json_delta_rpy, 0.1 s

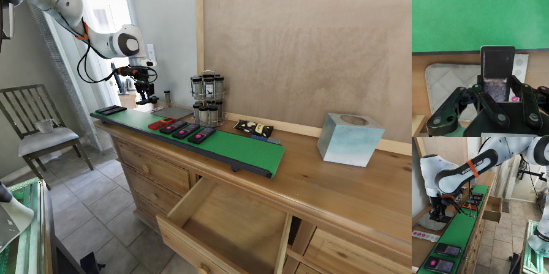R 616 281 105, 3 0 -100, -21 98 0, 53. Camera 250 -611 335, 59 66 -47, 73 -68 -4

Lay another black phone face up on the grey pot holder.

{"arm": {"position": {"x": 13.6, "y": -4.2, "z": 0.1}, "rotation": {"roll": 0.0, "pitch": -0.2, "yaw": 0.0}, "grip": 0.15}}
